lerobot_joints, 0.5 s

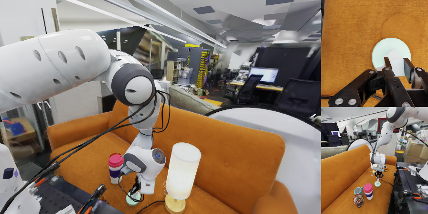R joints -41 67 15 -115 47 168 21, 407 -136 100, 9 42 -90, 98 -22 -1, 25. Camera -56 -428 799, 88 33 -34, 38 -92 7
{"j1.pos": -41.0, "j2.pos": 66.7, "j3.pos": 14.7, "j4.pos": -115.5, "j5.pos": 47.0, "j6.pos": 168.4, "j7.pos": 21.2, "grip.pos": 28}

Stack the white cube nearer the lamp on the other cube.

{"j1.pos": -40.7, "j2.pos": 67.1, "j3.pos": 14.7, "j4.pos": -114.4, "j5.pos": 48.0, "j6.pos": 167.4, "j7.pos": 21.7, "grip.pos": 0}
